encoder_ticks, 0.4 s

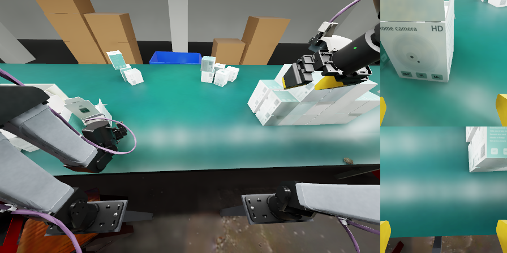R joints -13 77 97 -83 -6 -11, 274 -358 309, 46 -1 -89, -2 -100 0, 93. L joints -7 104 11 72 -39 -12, 328 377 57, 79 54 -29, 55 -83 -4, 93. Camera -12 -5 466, 64 -4 -76, -4 -100 2
1896,2929,3156,1100,1984,1925,93,1973,3231,2169,2863,1609,1913,93

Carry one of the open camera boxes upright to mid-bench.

1896,2929,3156,1100,1984,1925,93,1998,3289,2177,2978,1603,1936,93
